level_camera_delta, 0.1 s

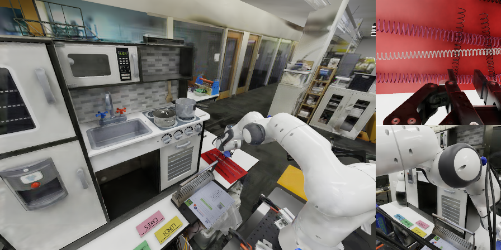R 371 842 1017, 7 97 23, -61 -14 78, 30. Camera 907, 3 48 88, 100 -6 0

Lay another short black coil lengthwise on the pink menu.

R505509506500497498501
